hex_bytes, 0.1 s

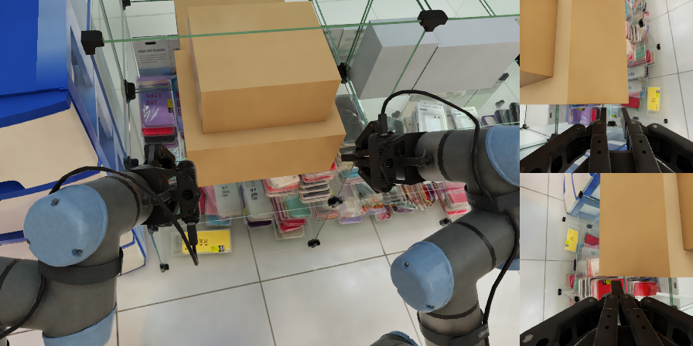R 224 620 415, -45 77 46, -16 -58 80, 1. L -88 620 355, 26 73 63, 15 62 -77, 21. Camera 1319, 8 86 51, 100 -9 0

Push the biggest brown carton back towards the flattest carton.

8C87D182E7B77757E2FFE8C484980F86F76681DFFD
